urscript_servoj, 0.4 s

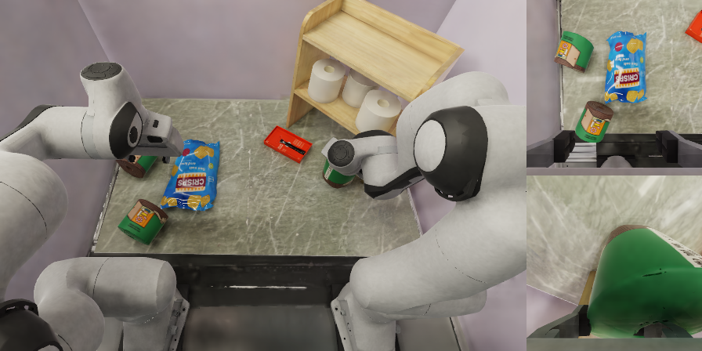R joints -2 7 2 -150 -98 155 3, 431 -319 125, 39 -42 -82, 73 69 0, 35. L joints 0 -39 -1 -159 0 120 46, 326 303 315, -1 2 -100, -2 -100 -2, 78. Camera -102 18 952, 51 -3 -86, -1 -100 3
servoj([-0.0421, 0.1175, 0.0271, -2.6267, -1.7037, 2.7054, 0.0535]) # right
rq_move(141) # right
servoj([0.0040, -0.6743, -0.0154, -2.7790, 0.0049, 2.0979, 0.7955]) # left
rq_move(0) # left

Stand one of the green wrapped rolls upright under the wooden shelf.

servoj([-0.0652, 0.2138, 0.0071, -2.5439, -1.7958, 2.7345, 0.0922]) # right
rq_move(178) # right
